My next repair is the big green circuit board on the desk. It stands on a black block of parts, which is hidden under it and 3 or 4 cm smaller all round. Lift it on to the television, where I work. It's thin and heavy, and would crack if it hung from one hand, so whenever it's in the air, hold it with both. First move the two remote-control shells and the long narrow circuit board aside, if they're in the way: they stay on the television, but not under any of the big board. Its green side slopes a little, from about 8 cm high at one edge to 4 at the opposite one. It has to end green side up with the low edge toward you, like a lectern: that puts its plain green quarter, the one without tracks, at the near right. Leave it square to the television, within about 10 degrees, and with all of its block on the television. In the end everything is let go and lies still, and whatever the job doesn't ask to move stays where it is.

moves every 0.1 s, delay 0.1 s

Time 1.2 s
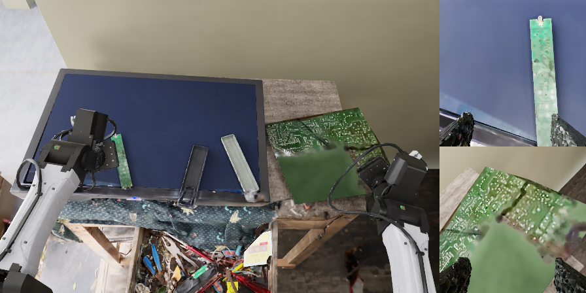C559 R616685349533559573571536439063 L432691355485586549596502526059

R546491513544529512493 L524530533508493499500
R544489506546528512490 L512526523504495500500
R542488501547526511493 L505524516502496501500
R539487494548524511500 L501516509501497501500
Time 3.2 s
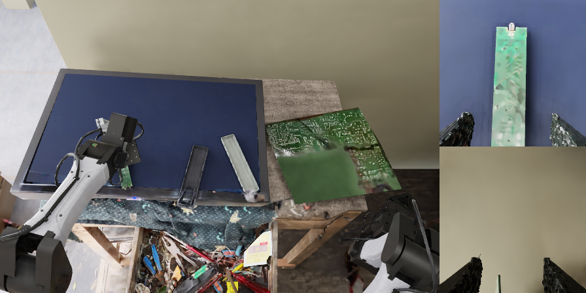C559 R654722344574508567501599486047 L440706366480583552594501533059

R503495501
R501498500
hold
hold
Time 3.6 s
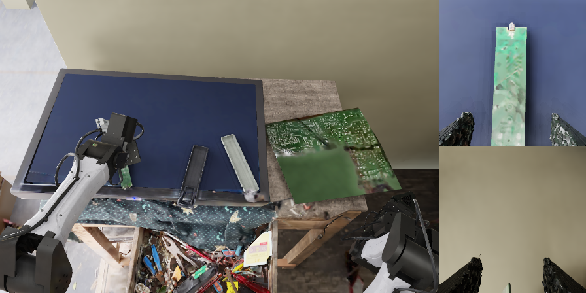C559 R655720344575505566503599489047 L440706366480583552594501533059

hold
hold
R488501509500497500500 L501507503502501499500
R476501517500493500500 L501515505504502499500
R468502523500491500500 L501523504504501499500
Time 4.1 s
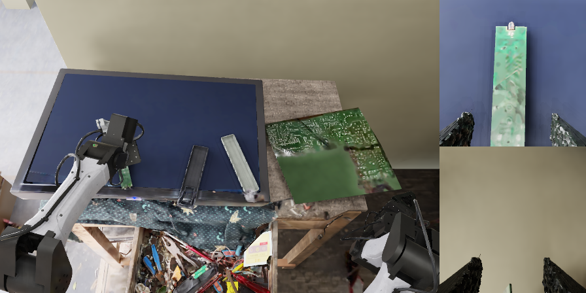C559 R655720344574505567503599489047 L440708366480583552594501533059

R462502526500490500500 L500521504504501499500
R464502524500490500500 L500516506504501499500
R467501521500491500500 L499522499499501500500
R476501514500493500500 L499525493495502500500
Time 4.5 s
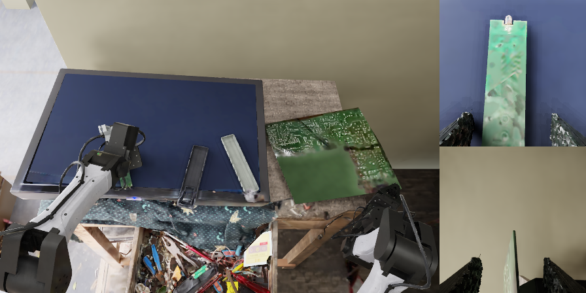C559 R644720351567505574504599490047 L440713368480580557594499534059

R481501509500495500500 L498528489492502500500
R487502507499497500500 L499529486491502500500
R490502507 L499530484489502500500
R492502506499498501460 L499530482488502500460
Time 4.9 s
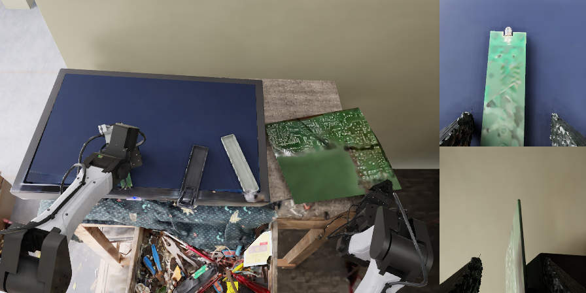C559 R640720354564504577505599490047 L439713370478577561594499534059

R494502506499499500460 L499530480486502500460
R495504504499499501474 L500525477485503499460
R495499504501499500494 L500520475483503499471
R494501504 L499507472482503499471
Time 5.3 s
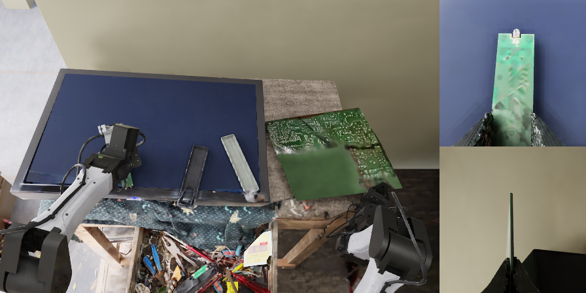C559 R639721355564504577505599491004 L439713370477576561594501535030

R495505503 L498495468480503499471
R493506504498497501500 L502472474483504499490
R492508504498495501497 L506449482488504499490
R496509508498489501497 L535448500496513499490
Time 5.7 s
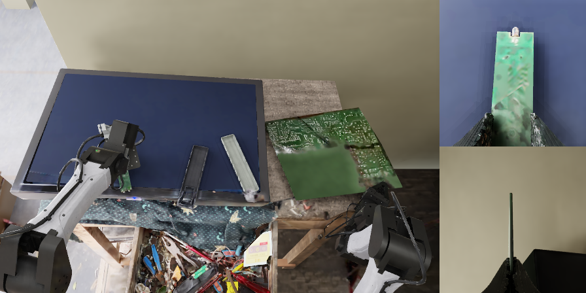C559 R639720355564503577505599492003 L439708366479583552594504533030

R500510513497483501497 L563460512500523498490
R507508519499475501497 L586489516500530499490
R510507523500468500497 L593507518500533500490
R512508527502463500497 L571524516501525500490
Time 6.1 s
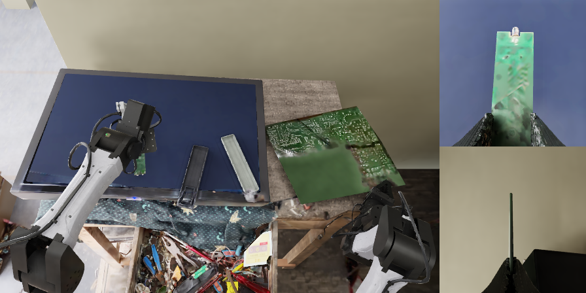C559 R643720357557501582507600493003 L458695372491580560599500515030

R510508529503459500497 L551529516503516498490
R505509531504457502497 L526531512503508498490
R499509531503456503497 L512536508502504498490
R491509530501455504498 L506532503500503499490
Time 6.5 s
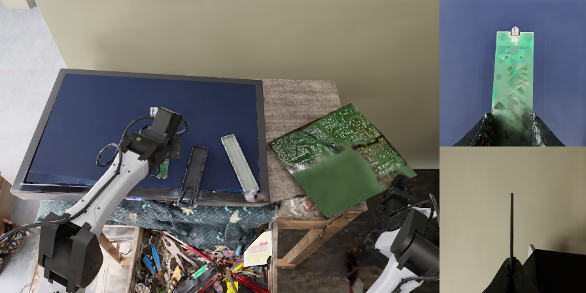C559 R656722364533495594510599502003 L472706375499581559600501500030

R484512530498454506498 L505523502500503499490
R480511527496456506498 L505512503501503499490
R481511523495458505498 L504513500499503499490
R481511518494462505498 L502512498498503500522
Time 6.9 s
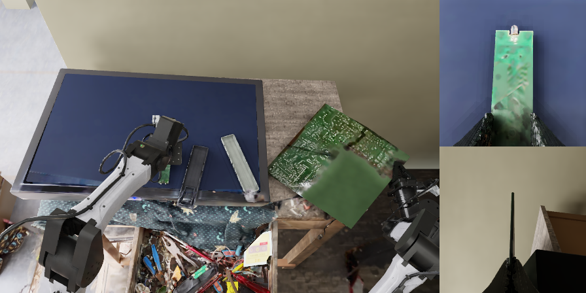C559 R654722376493493599508599508003 L473713375499580560600501500030

R481510516493465505498 L501513495496503501522
R475509516493467504498 L500510492494503502520
R469509517493467504498 L498508488492503503500
R462507518494468503498 L496496487491503503500
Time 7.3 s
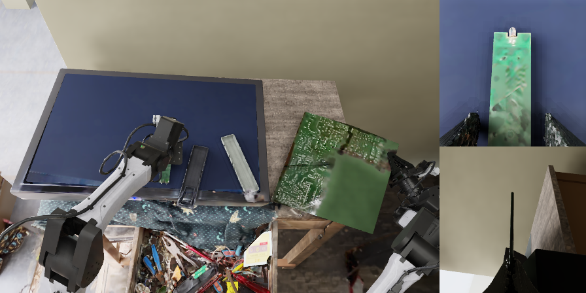C559 R651722383465494594506599509003 L473713376500579561600500499050

R454506519494468503498 L496485485490503503500
R449505517494471502498 L499468492494503501500
R449504514495474501498 L504455501500503499500
R457504510496479501498 L504468501500503499500
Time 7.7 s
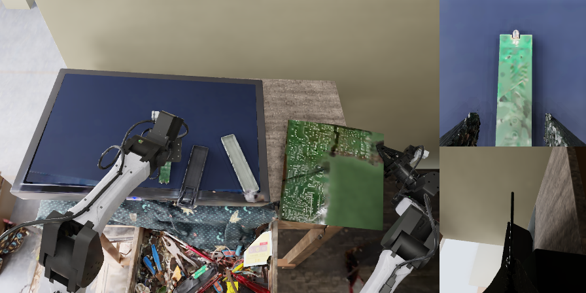C559 R643722390443494582504599510003 L472708374499581558600502499050

R467503507497483501498 L502487497497503500500
R482502503497490501498 L500504493494503502500
R493502500498496501498 L500507493494503502500
R501501499498500501498 L502503496496503501500
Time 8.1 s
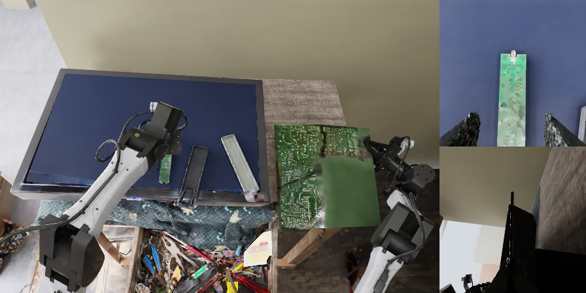C559 R633722395432495573503599510003 L473700376500580560600501499050

R506500500498502501498 L502499497498503500500
R506500499498502501540 L503498498
R506501499498502501540 L502499498
R506501499498501501536 L501498499
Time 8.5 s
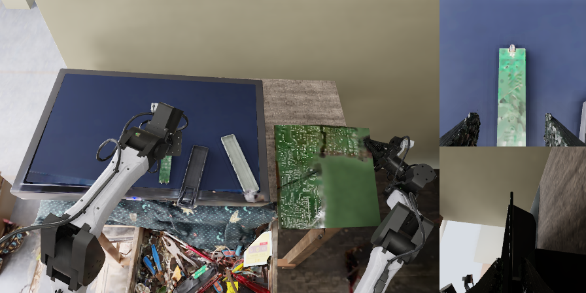C559 R632722395431495573503599510028 L473701375500581558600501498050

R505500499498501501511
R505500499498501501506
R504500499
R504500499
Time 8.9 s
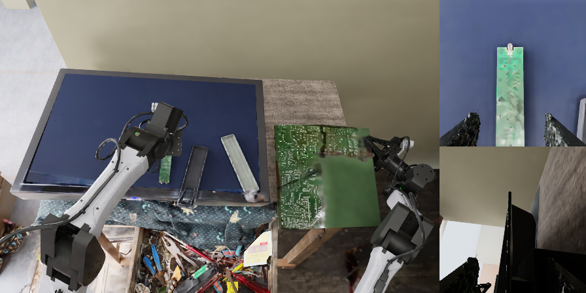C559 R632722395432495573503600509051 L473700375501582558600501496050

R503499500
R502498500
R502496500
R501495499
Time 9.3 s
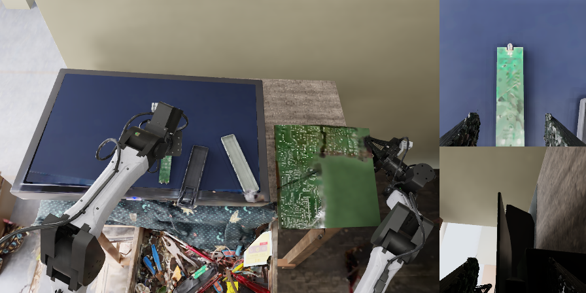C559 R633724395432496573501600507051 L473700375501582558600501496050

R501493499
R502492500
R502489500
R502489500
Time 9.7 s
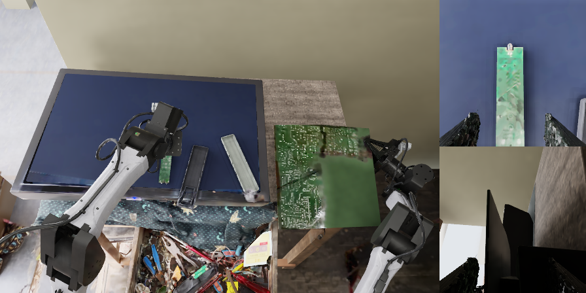C559 R632725394432496573501600506051 L473700375501582558600501496050

R502490500
R502494500
R501498500
hold
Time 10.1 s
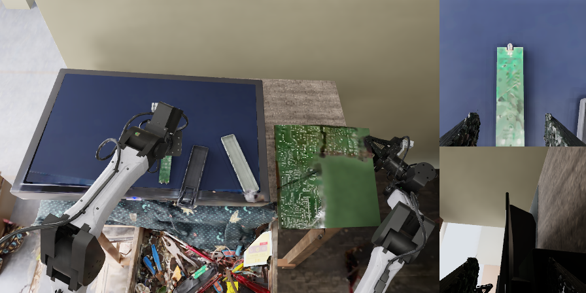C559 R633722395432496573502600507051 L473700375501582558600501496050

hold
R508501497501502500500 L510494505505506504500
R515501494501503500500 L521488510510513509500
R528500487501506499500 L540482512517520514500
R537500481502508498500 L557476515522525517500
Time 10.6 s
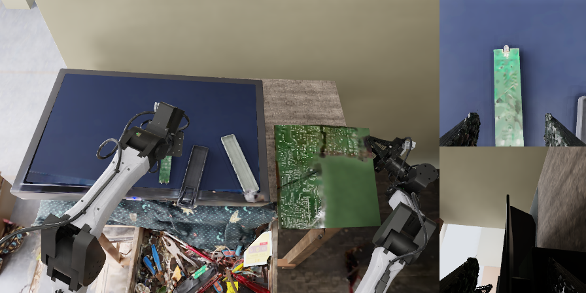C559 R635722394433496574502600507051 L476699375502580560599505490050

R544501469503510497500 L570476512526528520500
R545502460503512496500 L576475510528529521500
R536503449502512495500 L577476505530527522500
R527501443503512493500 L578475501531526522500
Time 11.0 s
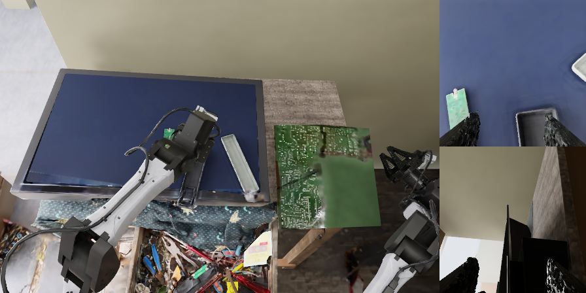C559 R651724384443496582502600506051 L498695376509568573589527463050

R513498439503511492500 L578475495532524521500
R504498438503510491500 L577475490533522520500
R493501437502509492500 L575477483533519518500
R487502437502509492500 L573481477533517517500
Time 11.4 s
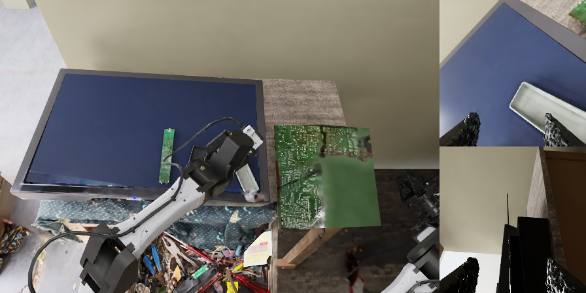C559 R658724366454499589503600503051 L520692372518554582570552451050

R480503438502509492496 L569489469532515517500
R475504439502508492500 L566496464531513517500
R471503443501507493500 L561501458530511516500
R468503447501507493500 L557502454530509515500
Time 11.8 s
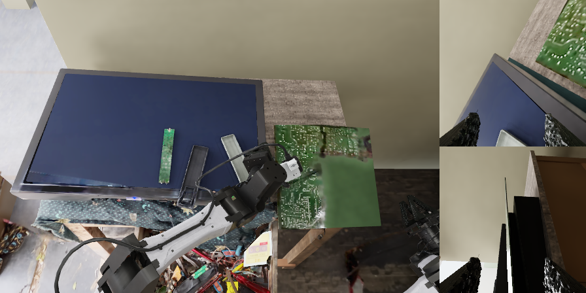C559 R655725345465501594504600501048 L544689362529533589547577456050

R467502457501505494500 L550505449529507513496
R467502465501503495500 L546507445529506511500
R472503475500502497500 L539513442528504510500
R475503481500500499500 L533517440527503509500
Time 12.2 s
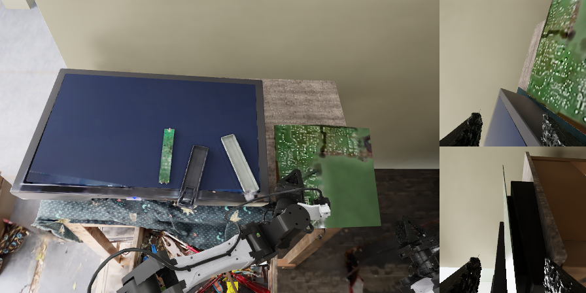C559 R647726329474503597504600498048 L564693345539516591526592472047

R483502489 L526526439526502509500
R488502495 L520532438524501508500
R491501498501498498500 L515544446521501507500
R491501498 L511553454518501507500
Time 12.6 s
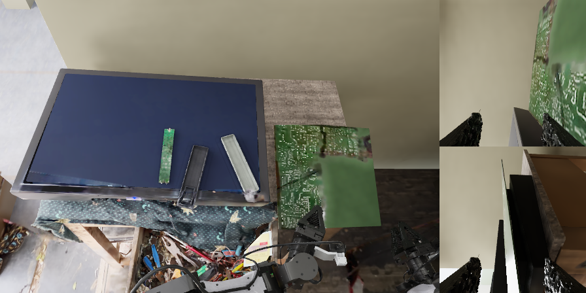C559 R643727324476504597504600497048 L578704322546499589510599496047

R491501498 L507556474513501505500
R491502498 L505552492509500503500
R493501499 L503531506505499498500
R496501499 L502514511503499495500
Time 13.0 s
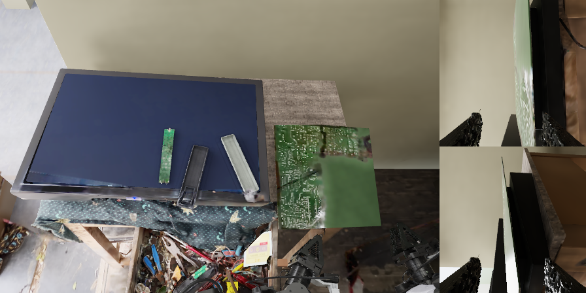C559 R642727324476504597505600498048 L582728313550496587496600507047

R497501500 L500499510502499494500
R498502500 L498493509502499494500
R499502500 L497494508502499495500
L497496506501499495500
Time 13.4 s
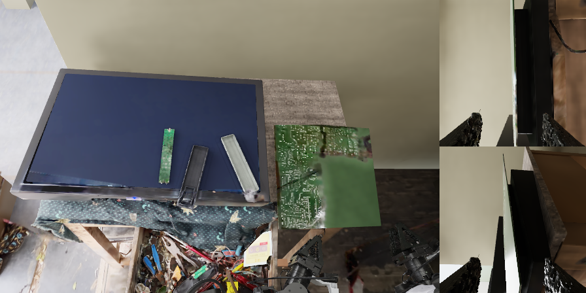C559 R641726324475503597506600498048 L583730314549494587497600508047

L497497505501499496500
L497498505501499496500
L497500505501500497500
L498500504
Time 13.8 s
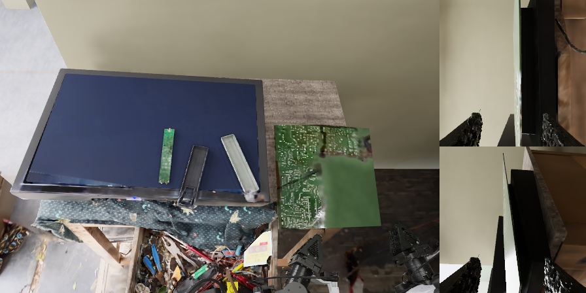C559 R641726323474503597506600498048 L583729314548493587499600509047

L499499502
hold
L501500498
L502501498
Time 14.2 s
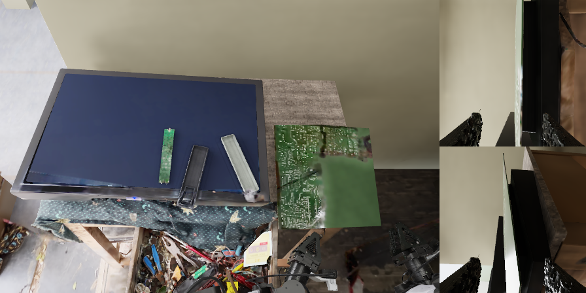C559 R641726323474503597506600498048 L582729316547491588501600509047

L502501498
L501501498
L501501498
L501501499
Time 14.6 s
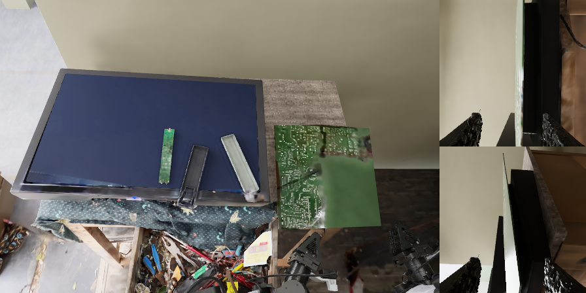C559 R641726323474503597506600498048 L582729316548491587501600510047

L500502499
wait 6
R488502508500496500500 L494501511500497500500
R477503516499492500500 L488501524500495500500
R469503522499489500500 L483501533500494500500
R464504524499488501500 L479501541499492500500
R471503518498491503500 L481501537500493500500
